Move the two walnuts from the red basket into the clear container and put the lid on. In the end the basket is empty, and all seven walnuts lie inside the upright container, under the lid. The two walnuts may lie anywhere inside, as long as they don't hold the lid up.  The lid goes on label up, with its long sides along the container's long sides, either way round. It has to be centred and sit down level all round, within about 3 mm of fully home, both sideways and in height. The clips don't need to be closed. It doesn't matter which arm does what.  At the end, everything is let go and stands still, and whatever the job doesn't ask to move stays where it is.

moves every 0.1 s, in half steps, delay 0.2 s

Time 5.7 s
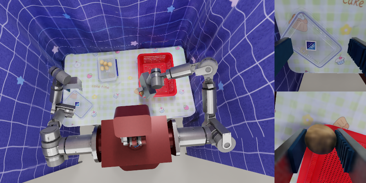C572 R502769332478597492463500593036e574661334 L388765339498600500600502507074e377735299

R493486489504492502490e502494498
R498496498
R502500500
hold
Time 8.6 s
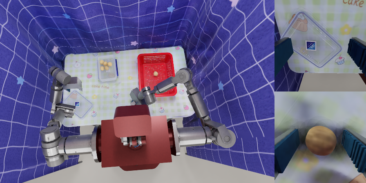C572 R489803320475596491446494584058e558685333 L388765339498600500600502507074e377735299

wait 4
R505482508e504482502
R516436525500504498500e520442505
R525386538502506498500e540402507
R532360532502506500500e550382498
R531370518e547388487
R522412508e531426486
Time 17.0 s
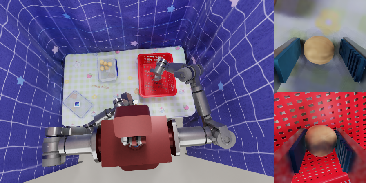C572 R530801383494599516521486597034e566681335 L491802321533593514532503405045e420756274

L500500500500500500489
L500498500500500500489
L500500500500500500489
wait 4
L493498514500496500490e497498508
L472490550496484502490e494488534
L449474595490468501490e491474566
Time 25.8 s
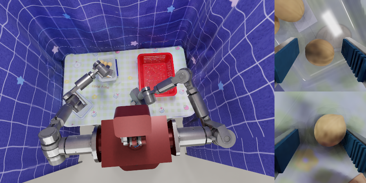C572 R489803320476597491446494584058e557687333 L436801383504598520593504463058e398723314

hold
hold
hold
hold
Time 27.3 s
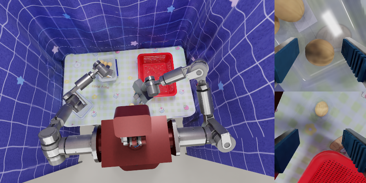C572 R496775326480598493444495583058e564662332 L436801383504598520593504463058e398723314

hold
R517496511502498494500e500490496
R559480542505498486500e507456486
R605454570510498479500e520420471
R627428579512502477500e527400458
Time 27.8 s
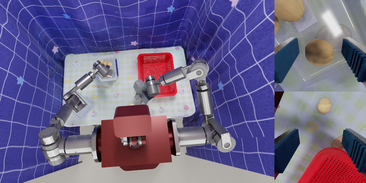C572 R503774329485599493442497581058e565657330 L436801383504598520593504463058e398723314

R620416565507504480500e528402448
R597420547505506486500e526416448
R558446526502506494500e517448463
R521478510e507480484
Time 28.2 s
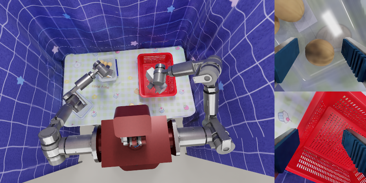C572 R525760342499600499443500582058e570642323 L436801383504598520593504463058e398723314

R504494500
hold
hold
hold
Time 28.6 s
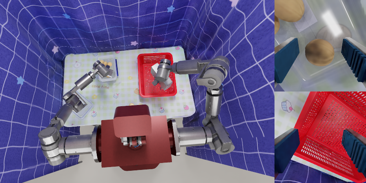C572 R530755345501600500444500583058e571636319 L436801383504598520593504463058e398723315

L504486498500502502500e500496502
L515452493500510504500e500488506
L521420485502516506500e497482510
L520406479505518510500e493480510
L512412479505516510500e495480510
L503442484503510508500e498486506
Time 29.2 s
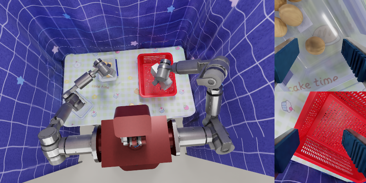C572 R530755345501600500444500583058e571636319 L441786380502598522588509453058e398720316

L500478494e498494502
L500496498
hold
hold
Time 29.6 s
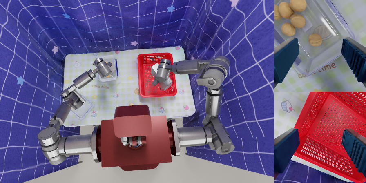C572 R530755345500600500444500583058e571636319 L441778379500597524585513450058e398718317

hold
L515506483498506500500e508510497
L559520434494520502500e531534484
L605530377488534503500e562562468
L636522333486544501500e588578448
L638498320488542495500e597578433
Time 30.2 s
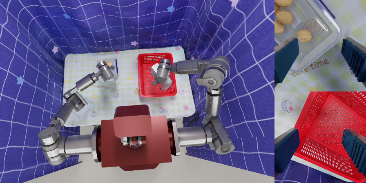C572 R530755345500600500444500583058e571636319 L452782365500598519578511438058e405725313

L625474321491538487500e598572421
L600458345491530483500e590554420
L569456381493518483500e571534433
L539468431497510488500e543518459
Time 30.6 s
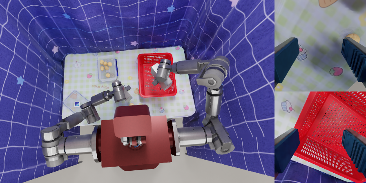C572 R530755345500600500444500583058e571636319 L478778328512599510558501419058e422738300

L512488475e517506483
L502498496
hold
hold
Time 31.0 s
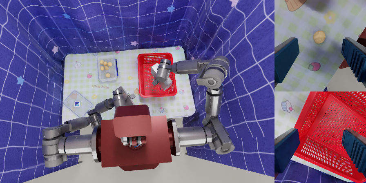C572 R530755345500600500444500583058e571636319 L483774320517598508554498416058e429742293

hold
L502516500e496506496
L508558505498498500500e481520485
L508602505e464532473
L502626502e454538467
L494620498e458534467
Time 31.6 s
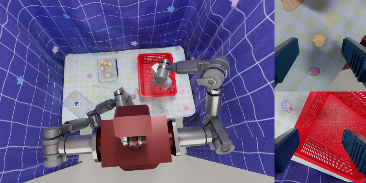C572 R530755345500600500444500583058e571636319 L485782320518598508555497416058e427745291

L492582493e472522476
L496532496e489508489
L498506500
hold
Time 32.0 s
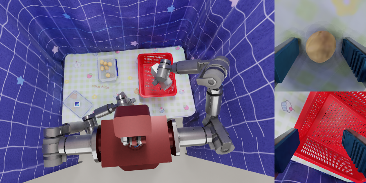C572 R530755345500600500444500583058e571636319 L483803319517598507555497417058e420751285

hold
hold
L500500500502502500467
L500500498502502500467
L500500500500500500487
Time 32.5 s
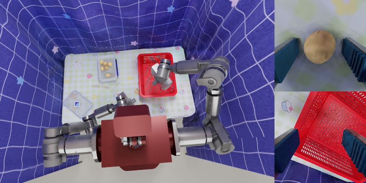C572 R530755345500600500444500583058e571636319 L483803320517598507555497416047e419751285

L500500500500500500491
L500500500500500500491
L500500500500500500491
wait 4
L490496521500490500490e495494512
L463482573498468498490e479480541
L432458633496442494490e461460569
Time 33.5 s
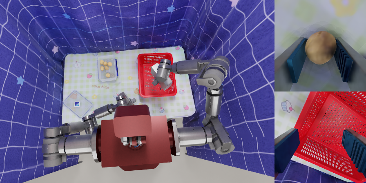C572 R530755345500600500444500583058e571636319 L483802321517598508556497417034e418749288

L415426672499424488490e448442586
L419402671501424480490e446434582
L431394647502434478490e453436569
L455422593501458484490e471454542
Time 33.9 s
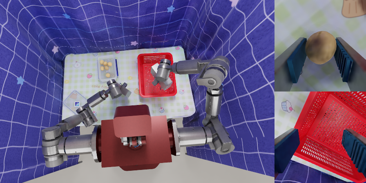C572 R530755345500600500444500583058e571636319 L467788353520597516589489456034e411741300

L483466537501486492490e489482515
L497494508
hold
hold
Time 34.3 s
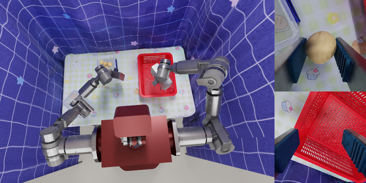C572 R530755345500600500444500583058e571636319 L461778365524595521595482473034e405734307

hold
L458504547502476498490e482494505
L370508633505432490490e447480514
L343500647507424486490e439474514
L415496572505462492490e468486506
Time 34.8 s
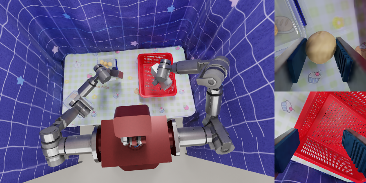C572 R530755345500600500444500583058e571636319 L450780378522594527598478495034e402732308

L483498513502494498490
hold
hold
hold
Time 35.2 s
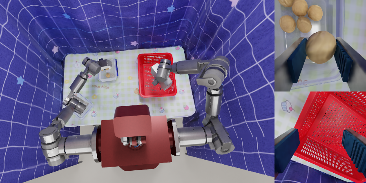C572 R530755345500600500444500583058e571636319 L438779387520592533596475511034e396730309

hold
L502520502e504504498
L505568508e509514491
L508602507e513522485
L506584502e513518487
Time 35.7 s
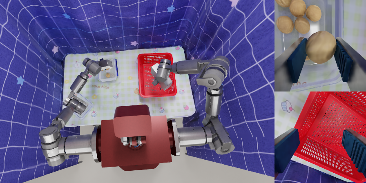C572 R530755344500600500444500583058e571636319 L439785388520592533596475511034e397731308

L500538498e506508494
L500508498
hold
hold
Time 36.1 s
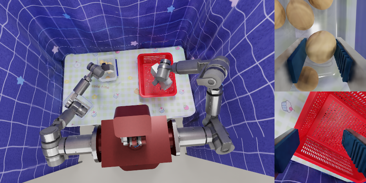C572 R530755344500600500444500583058e571636319 L439797388520593532596476511034e398734306

hold
hold
L500500500500500500524
L500500500500500500524
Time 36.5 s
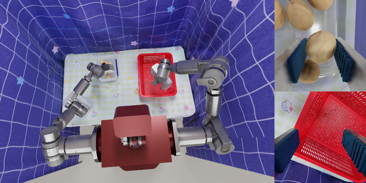C572 R530755344500600500444500583058e571636319 L439797388520593532596476511034e398734306

L500500500500500500510
hold
hold
hold
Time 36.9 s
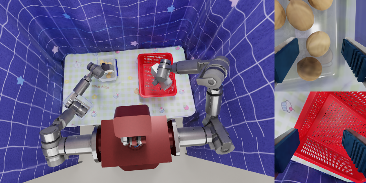C572 R530755344500600500444500583058e571636319 L439797388520593532596476511058e398734306

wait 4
L498490498498498500500e502498502
L491466489494496498500e500498502
L483440481492494493500e496500500
L474428472493492491500e494502498
L468426466492492493500e496502496
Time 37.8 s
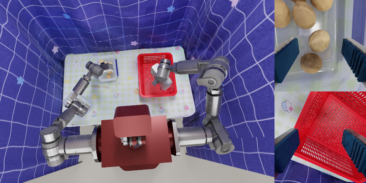C572 R530755344500600500444500583058e571636319 L437790386521593530596474514058e398734306

L468438468492492495500e498500498
L478460478496494496500e498500500
L491484491e498500500
hold
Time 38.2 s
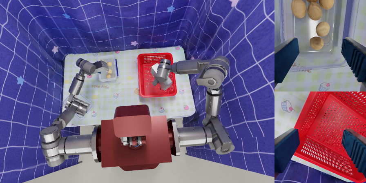C572 R530755344500600500444500583058e571636319 L432777380523593527594471520058e398734306

hold
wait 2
L484504495498496502500e500504498
L442512474494486504500e497518482
L386522444487470507500e495538462
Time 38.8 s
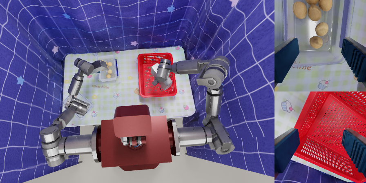C572 R530755344500600500444500583058e571636319 L431776379523593527593471521058e397736304

L343534404479456511500e494548445
L321540365473446512500e495554433
L324540333469440512500e497552428
L355532323469444512500e499542432
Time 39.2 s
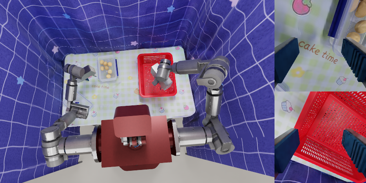C572 R530755344500600500444500583058e571636319 L400782360510598518584482552058e396743295

L395522342473454508500e498532444
L442512393484470505500e499520462
L481504460494488502500e501508486
L496500494
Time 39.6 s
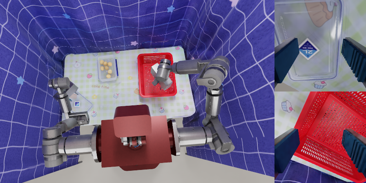C572 R530755344500600500444500583058e571636319 L376787328499600501561500579058e396751284

hold
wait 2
L496506504502498504500e502504494
L485516515505496512500e507508486
L472528528511494521500e512514475
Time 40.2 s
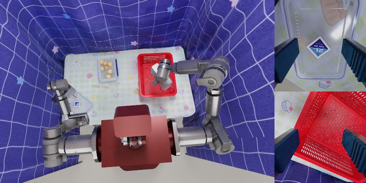C572 R530755344500600500444500583058e571636319 L375787328498600502560499580058e396752282

L463532537516494527500e517518465
L459530541520498534500e519520459
L463524543522500534500e519520457
L469514540520504530500e517516461
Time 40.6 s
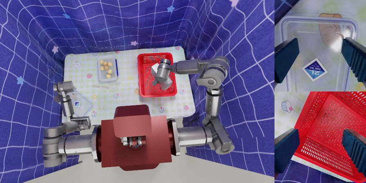C572 R530755344500600500444500583058e571636319 L368793336478597513557502582058e399755277

L480506533514506523500e514510471
L490502521509504515500e509506483
L497500508504500506500e505502492
hold
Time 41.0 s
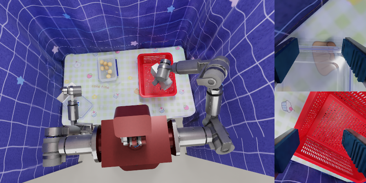C572 R530755344500600500444500583058e571636319 L363795343463590524559503581058e401757271

hold
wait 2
L488506505505500508500e489506481
L469520516518502521500e466512443
L470532522526506528500e452514418
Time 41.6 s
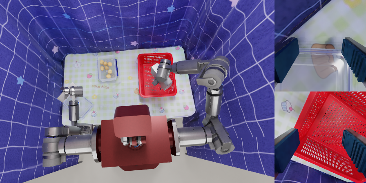C572 R530755344500600500444500583058e571636319 L363795343461589525559502581058e401758268

L491532513519510519500e461508433
L502516504507508509500e482502471
hold
hold
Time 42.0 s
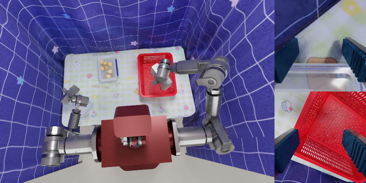C572 R530755344500600500444500583058e571636319 L359802346450578539562500578058e395760256

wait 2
L506500494496500498500e510500507
L522502480487500489500e531502514
L547504463478504478500e554500524
L572506453474510470500e570498527
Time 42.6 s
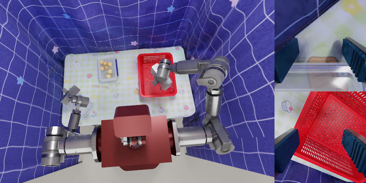C572 R530755344500600500444500583058e571636319 L360801345451579537562501578058e396760257

L584504452476514468500e570494527
L583502458480514468500e562492527
L558500474487510479500e541492519
L525498492495504492500e515496509
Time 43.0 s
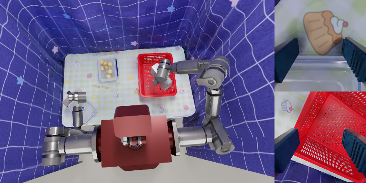C572 R530755344500600500444500583058e571636319 L377802334475594523570501571058e409759262

L504500500
L500500500
hold
hold
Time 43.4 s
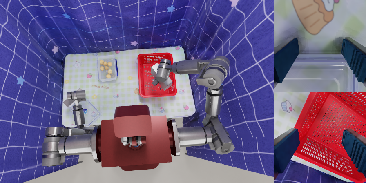C572 R530755344500600500444500583058e571636319 L380802333479595521571500570058e413758264

L515504487494504494500e502500502
L549508459479512482500e503496514
L572504441470518476500e504494522
L562498452476514478500e505494520
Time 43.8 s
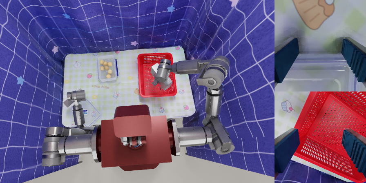C572 R530755344500600500444500583058e571636319 L383803331483597517573501568058e413758264

L526498480491506489500e503498508
L504498496
hold
hold
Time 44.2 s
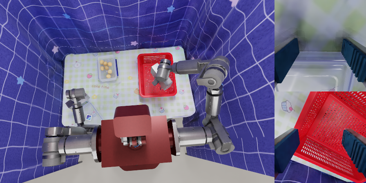C572 R530755344500600500444500583058e571636319 L392803323495600505578500562058e414757268

hold
L506494506500500496500e501498508
L520476522503502484500e506488532
L541450541508506469500e512476561
L560424559515510455500e516462581
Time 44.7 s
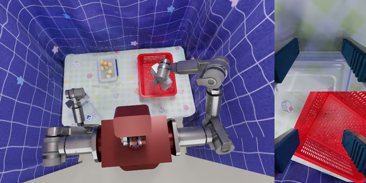C572 R530755344500600500444500583058e571636319 L394801325501600506579496562058e414755272

L575400568524516448500e520452588
L582384564530520448500e522444586
L576380558532522452500e521442576
L561396543529520462500e516450559
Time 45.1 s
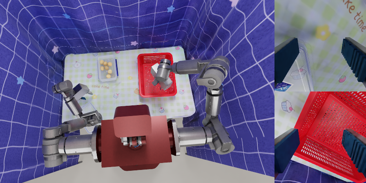C572 R530755344500600500444500583058e571636319 L407784336533593517578464551058e417749285

L538432525520512477500e511468535
L515474509509504491500e505488512
L502496502
hold
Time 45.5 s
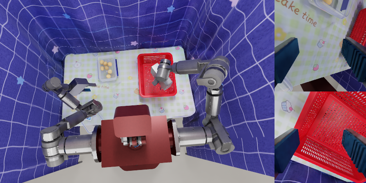C572 R530755344500600500444500583058e571636319 L418766344555579527571438534058e421740296

hold
hold
L502502496e500502498
L507512488498502494500e501506492
L516524475497502486500e503514482
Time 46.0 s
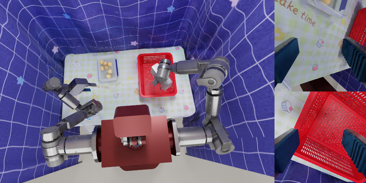C572 R530755344500600500444500583058e571636319 L418766344556579527571438534058e421740296

L523532462495500480500e506522468
L528538452494498473500e507526458
L530540442494496469500e510528451
L531540432496492466500e514530441
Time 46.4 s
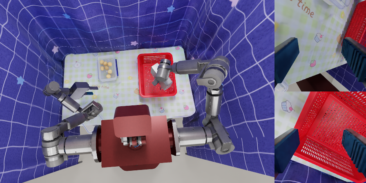C572 R530755344500600500444500583058e571636319 L422772336567570525562429535058e422744290

L527538428498488466500e517530433
L521532425500482466500e517528427
L516526421500476466500e518524423
L506520418502472468500e520520419
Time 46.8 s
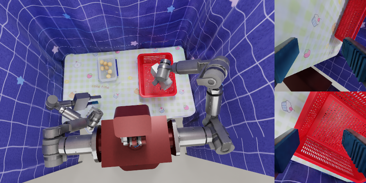C572 R530755344500600500444500583058e571636319 L428780321580552530539417539058e425750276

L494514419506468474500e520514417
L484506423507464482500e520508419
L474502420505462488500e522502421
L464498417506460494500e520498421
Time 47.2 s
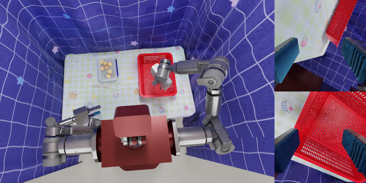C572 R530755344500600500444500583058e571636319 L428783307580536548515410542058e429753262

L458492419506460502500e519494425
L456484423505462508500e519490431
L454482422503466512500e517488437
L455478427503470514500e514486443
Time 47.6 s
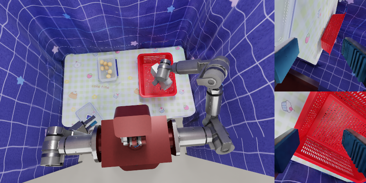C572 R530755344500600500444500583058e571636319 L421782289564531570502408539058e433753246

L459476435503474516500e514486451
L464478443501478518500e513486461
L471478454499482516500e510488469
L480484468499488510500e508492478
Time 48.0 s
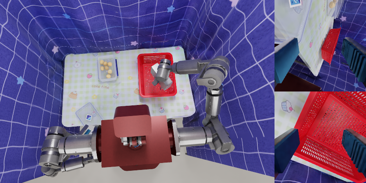C572 R530755344500600500444500583058e571636319 L412777275544535583504407537058e436750234

L489490481500494506500e503496488
L497496492e500498496
hold
hold
